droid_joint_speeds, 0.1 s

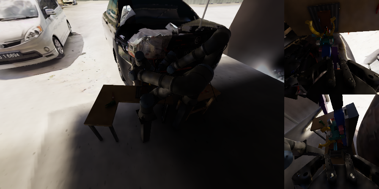R joints -56 -90 -137 -18 123 -21, 365 12 740, -2 64 -76, 88 -36 -33, 42. L joints -64 -52 -142 -49 62 -135, 400 159 851, 58 -24 -78, 43 90 4, 21. Camera -509 482 1448, 66 -24 -71, -35 -94 0

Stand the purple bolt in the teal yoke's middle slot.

[0.00, 0.00, 0.00, 0.00, 0.00, 0.00, 0.52, -0.05, 0.04, -0.21, 0.30, -0.08, -0.17, 1.00]
